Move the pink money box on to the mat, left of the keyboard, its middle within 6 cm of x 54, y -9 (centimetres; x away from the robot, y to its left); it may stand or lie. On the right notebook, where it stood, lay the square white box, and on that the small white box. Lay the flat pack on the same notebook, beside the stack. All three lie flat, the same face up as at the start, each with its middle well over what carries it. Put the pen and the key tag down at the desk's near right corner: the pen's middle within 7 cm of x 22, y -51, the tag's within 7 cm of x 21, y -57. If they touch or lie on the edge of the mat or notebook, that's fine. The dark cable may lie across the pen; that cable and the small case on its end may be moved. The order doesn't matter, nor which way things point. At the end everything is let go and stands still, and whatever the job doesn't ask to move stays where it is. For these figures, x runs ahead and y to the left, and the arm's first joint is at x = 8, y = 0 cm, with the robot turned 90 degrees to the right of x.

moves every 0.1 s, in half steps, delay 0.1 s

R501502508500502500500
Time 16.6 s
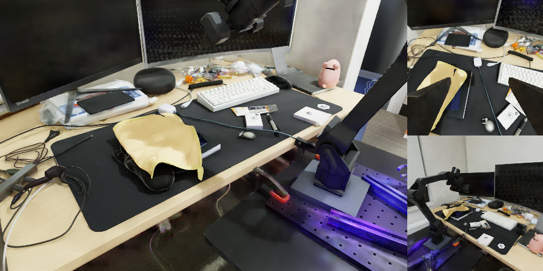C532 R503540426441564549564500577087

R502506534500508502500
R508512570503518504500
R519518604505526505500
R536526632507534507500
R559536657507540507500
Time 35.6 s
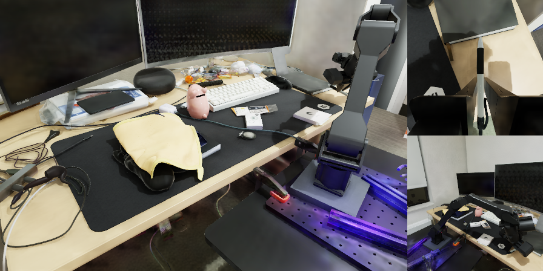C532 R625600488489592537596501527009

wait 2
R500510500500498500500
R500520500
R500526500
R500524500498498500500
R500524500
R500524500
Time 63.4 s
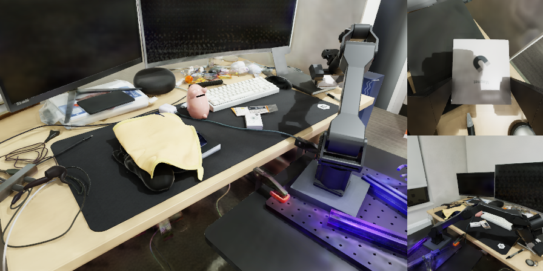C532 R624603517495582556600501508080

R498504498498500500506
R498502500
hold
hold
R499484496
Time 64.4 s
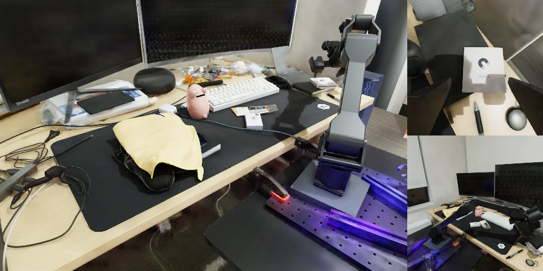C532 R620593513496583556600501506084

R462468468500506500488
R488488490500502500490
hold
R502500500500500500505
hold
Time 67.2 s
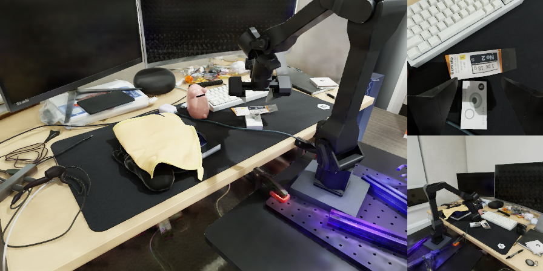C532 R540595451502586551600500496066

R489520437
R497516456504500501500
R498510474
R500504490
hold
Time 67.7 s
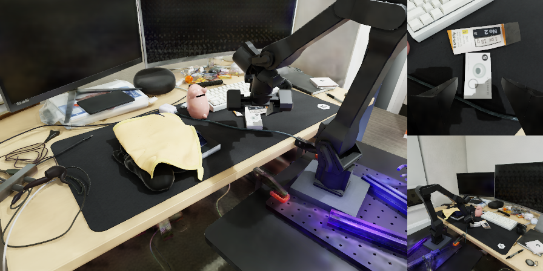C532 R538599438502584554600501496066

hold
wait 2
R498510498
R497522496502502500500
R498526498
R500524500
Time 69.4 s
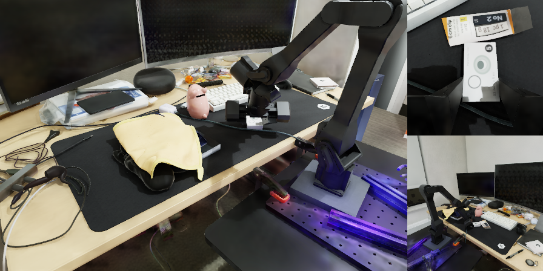C532 R538607438502583555600501494048

R500500500500500500494
R500500500500500500488
R500500500500500500488
R500502500500500500494
R500500500500500500488
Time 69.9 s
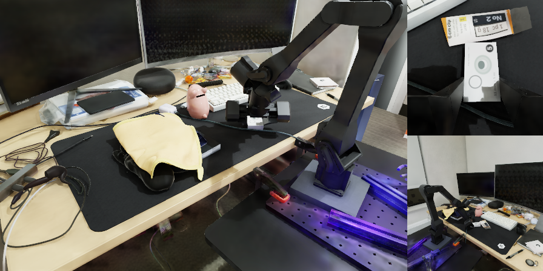C532 R538607438503583555600501494045

R500500500500500500494
R500500500500500500494
R500488500500500500494
R500474498500500500504
R510448511502494500500
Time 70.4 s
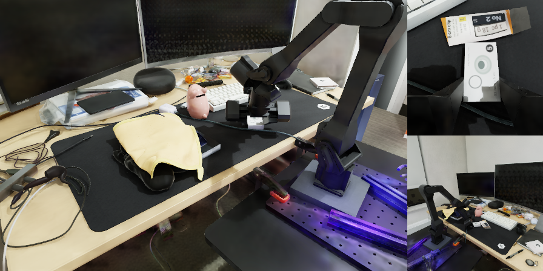C532 R538606438503584555600500494045

R522430525504488499500
R517452519504490499500
R505482507
hold
hold
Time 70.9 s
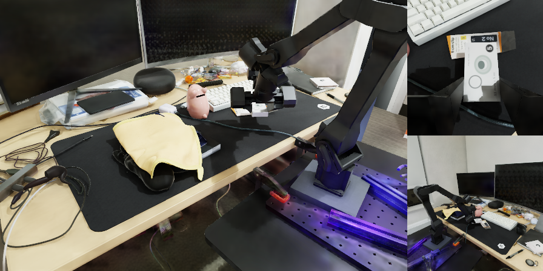C532 R541597441500583556600500500045

hold
R499496504
R498492514
R501488528498498500500
R504484546
R506480560496498499500
R512476573
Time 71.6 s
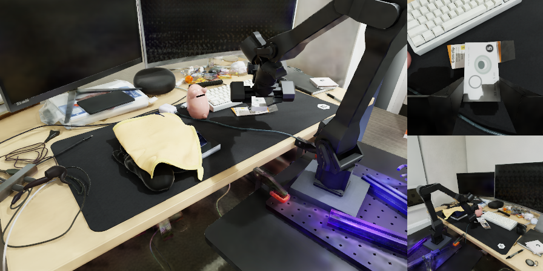C532 R541594448499583555600501500045

R518474586496498499500
R530476596494498499500
R540478605
R553482609496498501500
R567486612
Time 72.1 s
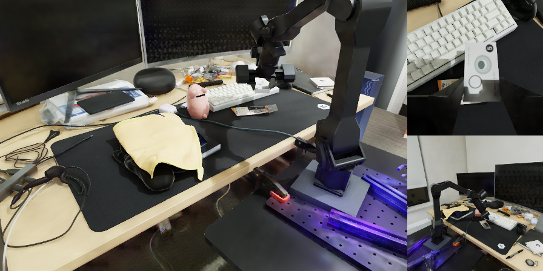C532 R548589471499586552600500501045

R582488612498496500500
R597494608
R608498602502496500500
R619502594504496499500
R625508583
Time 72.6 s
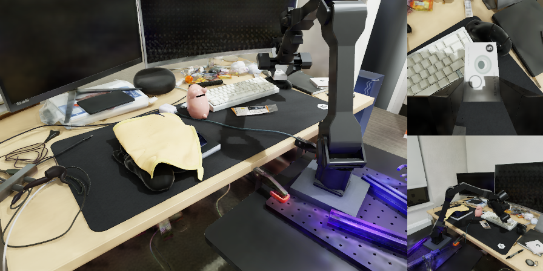C532 R571588498497586551600501504045

R629510570504496499500
R631514553504496501500
R626516540506496499500
R620516529
R605518521504496499500
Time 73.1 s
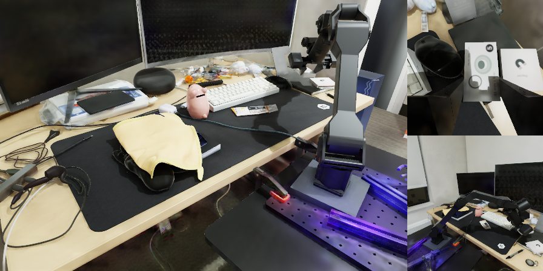C532 R603592513495584554600502506045

R591516511506498499500
R574514504
R553510501
R531504501
R510502500
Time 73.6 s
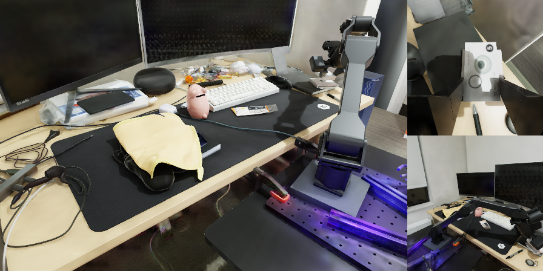C532 R622595515495582557600501507045

hold
hold
hold
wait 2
R501508504502498498500
R501522506
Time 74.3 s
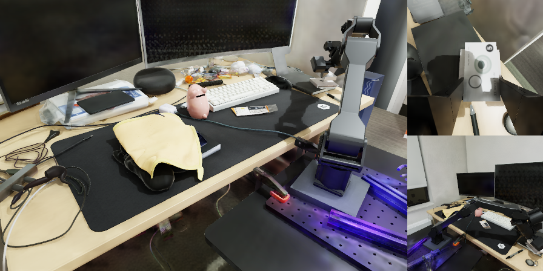C532 R623595515495582557600501507045

R501524506
R501526506
R503518506
R503514504
R500504502502500500518
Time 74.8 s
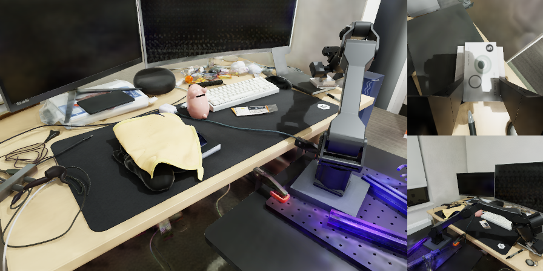C532 R623601517495582557600501508045

R500502500502500500518
R500502500500500500512
hold
hold
hold
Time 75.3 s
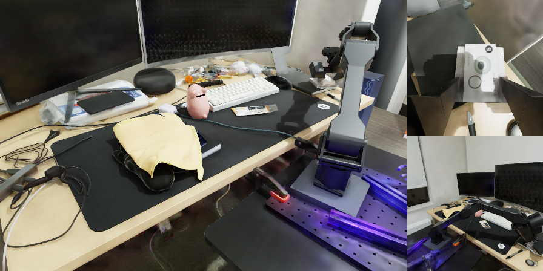C532 R623601517495582558600500508061

hold
R499484494
R496468490
R482446475500490498513
R467434463498480498513
R475458474500486498505
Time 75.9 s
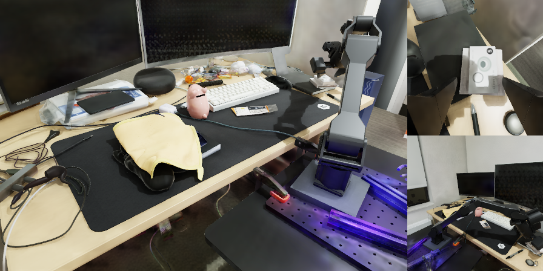C532 R621593514493582557599500512072

R490486491
hold
hold
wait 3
R494500499498496500500
R477504494496488499500
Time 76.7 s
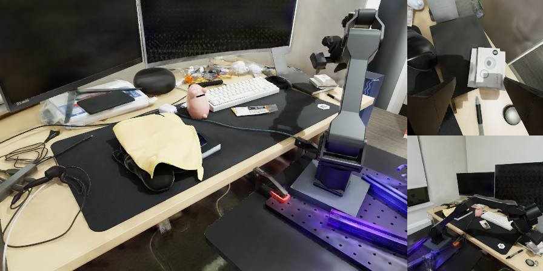C532 R619590512491582557599499516073

R453510488493478495500
R426514480490466491500
R408518471490454491500
R392520461488446490500
R384522450488440490500
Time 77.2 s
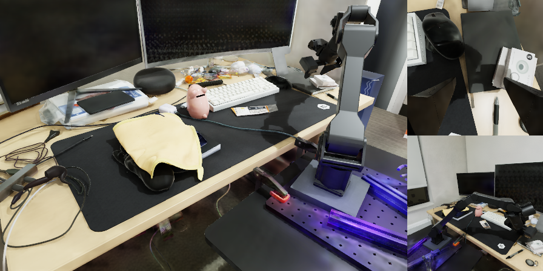C532 R603592507481586547590496543073

R380520439490434489500
R377520429490430491500
R379520421491430493500
R388518413491430495500
R398512410493432497500
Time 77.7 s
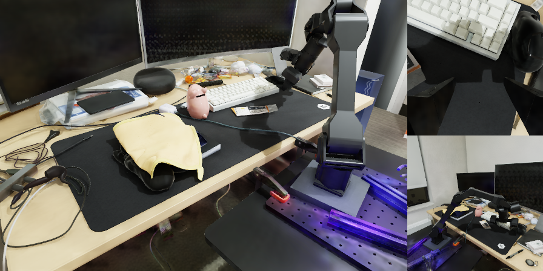C532 R572597489465591524551497586073

R410512410495436497500
R421510414496442499500
R434508422496448501500
R448506434496458503500
R463504449498470502500
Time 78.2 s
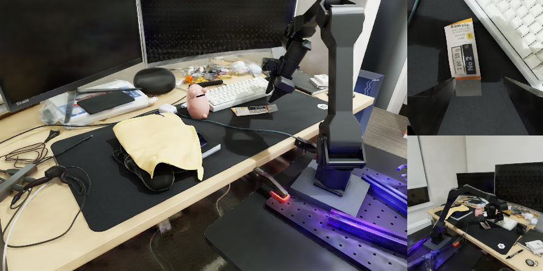C532 R551598468459591501503500600073

R481502469498482502500
R492502487500492500500
hold
hold
hold
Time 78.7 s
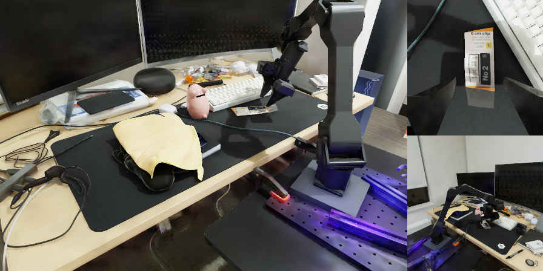C532 R548599463458591496492500600073

hold
R502510500
R502520500
R502524502
R500528500498500502500
R502526500
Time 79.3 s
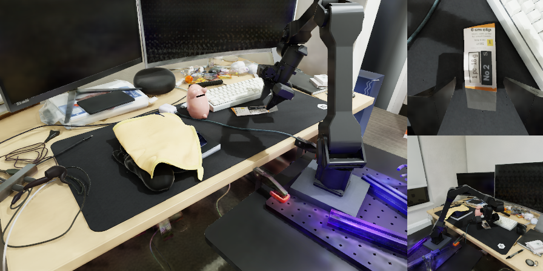C532 R548602463458591496492501600073

R500526498
R500522500
R498514500
R500508500
R500506498
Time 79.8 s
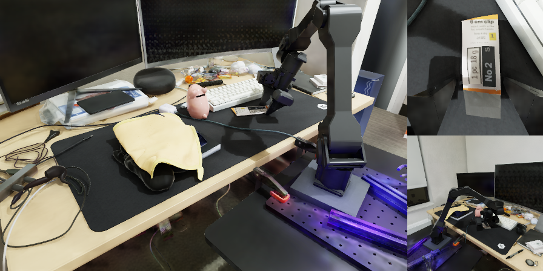C532 R548607463457590496492501600073

R500502500500500500494
R500502500500500500494
R500502500500500500488
R500502500500500500488
R500500500500500500488
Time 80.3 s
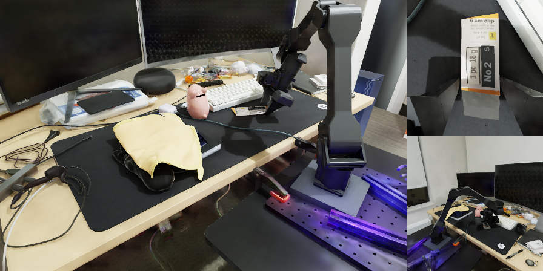C532 R548607462457590496492500600059

R500500500500500500488
R500502500500500500494
R500500500500500500488
R500500500500500500494
R500500500500500500494
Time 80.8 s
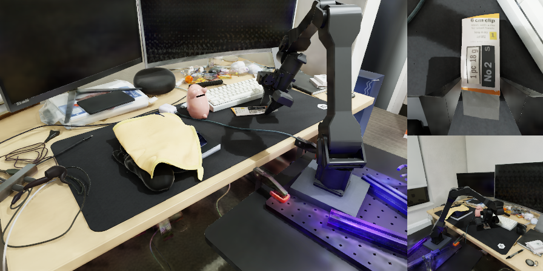C532 R548607463457590496492500600053

R500486500500500500494
R500474500500500500504
R500440502502508500500
R500416500500518502500
R507394507500528502500
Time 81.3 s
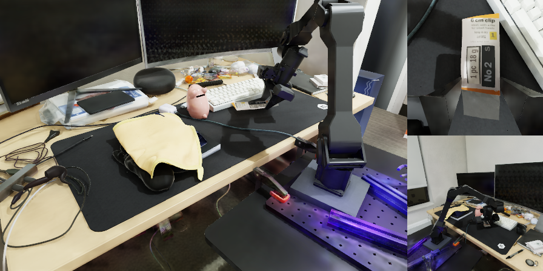C532 R548600463457590498495500600053

R512390512500534502500
R527396526502536500500
R537406538502538500500
R527446526500522500500
R510482509500506500500
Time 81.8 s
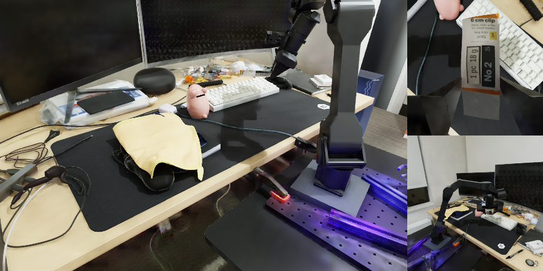C532 R554576469458590510524500597053

hold
hold
hold
hold
R503502504500504500500
R508504513498510500500
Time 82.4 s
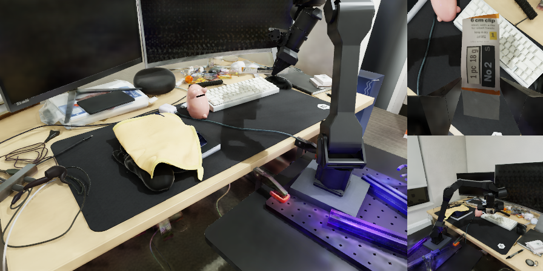C532 R554575470458590511525500597053

R521506529498520498500
R532510545497530496500
R542514556497540494500
R551516564497548494500
R560518569497554496500
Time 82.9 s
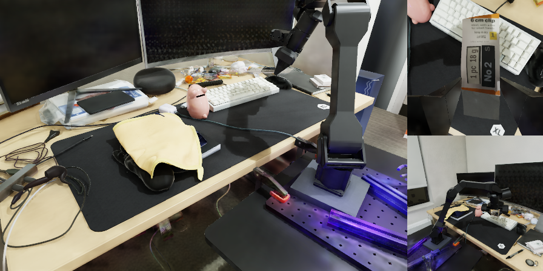C532 R561578479464592517547501588053

R567520572500560498500
R571522573502562498500
R573522573502562500500
R576520568504562501500
R575518562507562503500
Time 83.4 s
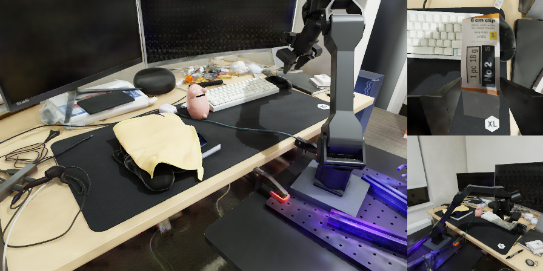C532 R579584497480593532585500553053

R577518558507560503500
R569518549507554503500
R561514540507546503500
R550510532507538503500
R536508524507528503500
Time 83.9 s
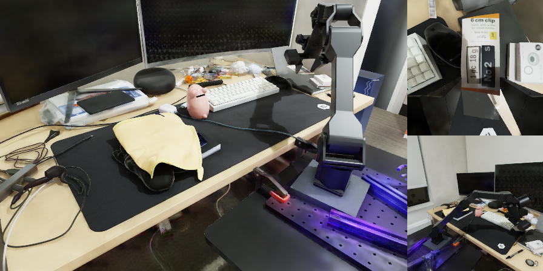C532 R597589509496591542600500509053

R523504514505516503500
R509502507502506502500
hold
hold
hold
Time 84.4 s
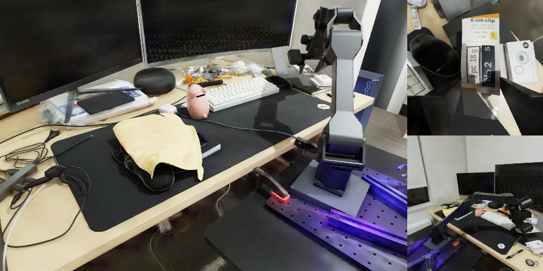C532 R601590512499590544600501499053

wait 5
R500512502
R503522506
R501530508
R503530508
R501530508
R501530508
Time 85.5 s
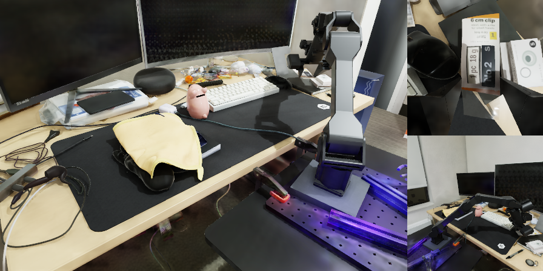C532 R601595513500590544600501499053

R501528508
R501528508
R501530508
R501530508
R501522506
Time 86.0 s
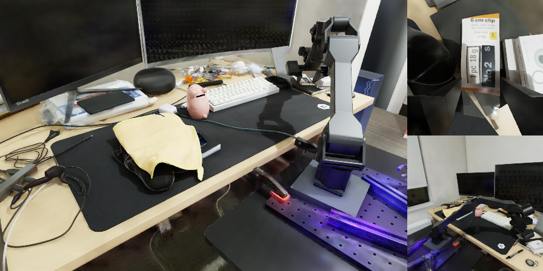C532 R601602515500590544600501499053

R500514502
R500506500498502500514
R500504500498502500513
R498504500500500500508
hold
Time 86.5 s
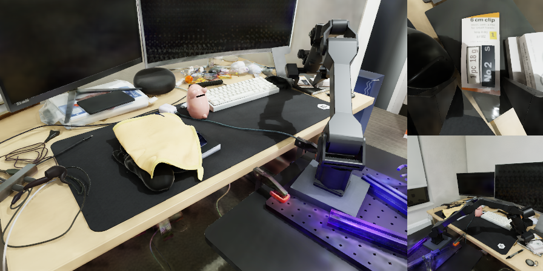C532 R602605516500590544600501498066

hold
hold
hold
R499484494
R498470488
R497446480
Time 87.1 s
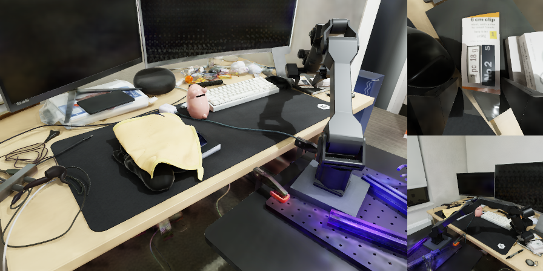C532 R601603515500590544600501498063

R497432472500502500500
R494424450
R494420430502504500500
R490424416502504500523
R489428411504504499523
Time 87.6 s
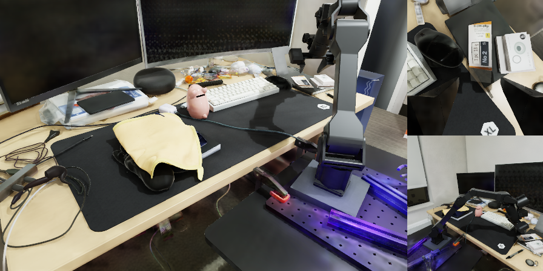C532 R600585504500590544600501497069

R488434407502504500511
R491436408502504500500
R491444422502504500500
R493454432502504500500
R496476464
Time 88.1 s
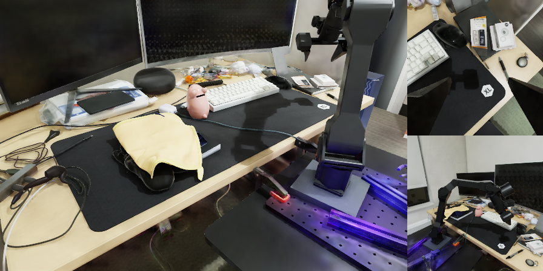C532 R598569483502589546600501494087

R500492488
hold
hold
hold
hold
